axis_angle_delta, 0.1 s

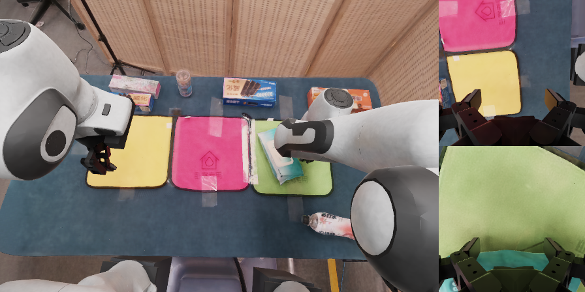R 504 -256 24, -1 0 -100, -89 -46 1, 85. L 328 251 311, -1 -1 -100, -100 -2 1, 85. Camera 158 -4 833, 37 3 -93, 12 -99 1

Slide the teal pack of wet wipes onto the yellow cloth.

right position: -0.7 0.8 0.0; rotation: 0.10 -0.31 -0.94 1.6
